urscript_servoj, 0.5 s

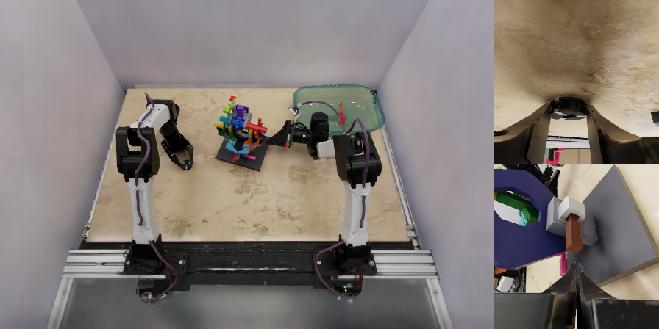R joints 8 129 68 44 -65 39, 439 -73 71, 26 96 -13, 52 -25 -82, 0. L joints -2 135 106 -73 8 -36, 371 248 13, -22 -14 -97, 57 -82 -1, 39. Camera -155 12 954, 48 0 -87, 0 -100 0
servoj([0.1464, 2.2505, 1.1801, 0.7671, -1.1361, 0.6739]) # right
rq_move(255) # right
servoj([-0.0356, 2.3480, 1.8569, -1.2799, 0.1436, -0.6224]) # left
rq_move(139) # left

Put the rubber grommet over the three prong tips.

servoj([-0.0341, 2.3303, 1.8938, -1.3349, 0.1435, -0.6209]) # left
rq_move(255) # left
